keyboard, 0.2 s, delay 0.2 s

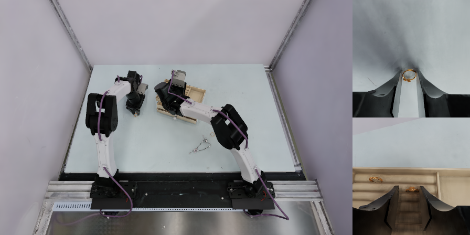R 10 814 656, 30 29 91, 95 2 -32, 32. L -230 937 594, 6 99 16, 95 -1 -31, 21. Camera 952, -1 86 51, 100 1 0

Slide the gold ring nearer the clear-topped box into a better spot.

R> r1 w1 x1 L> a8 r5 s4 e9 j1 x11
